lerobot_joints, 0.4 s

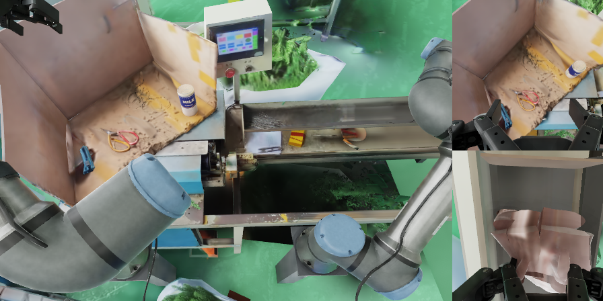R joints -128 -140 -51 -79 90 51, 555 -935 18, -1 -1 -100, -100 0 1, 49. L joints -46 -66 -78 -105 69 40, 390 396 511, 48 -3 -87, -1 -100 2, 87. Camera -175 -26 860, 53 0 -85, -2 -100 -2
{"right_j1.pos": -128.0, "right_j2.pos": -140.3, "right_j3.pos": -50.9, "right_j4.pos": -78.7, "right_j5.pos": 89.8, "right_j6.pos": 51.1, "right_grip.pos": 56, "left_j1.pos": -45.5, "left_j2.pos": -66.2, "left_j3.pos": -77.7, "left_j4.pos": -105.4, "left_j5.pos": 69.4, "left_j6.pos": 40.0, "left_grip.pos": 99}

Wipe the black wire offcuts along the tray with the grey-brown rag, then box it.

{"right_j1.pos": -127.9, "right_j2.pos": -138.7, "right_j3.pos": -44.0, "right_j4.pos": -87.1, "right_j5.pos": 89.8, "right_j6.pos": 51.1, "right_grip.pos": 12, "left_j1.pos": -45.5, "left_j2.pos": -66.2, "left_j3.pos": -77.7, "left_j4.pos": -105.4, "left_j5.pos": 69.4, "left_j6.pos": 40.0, "left_grip.pos": 100}
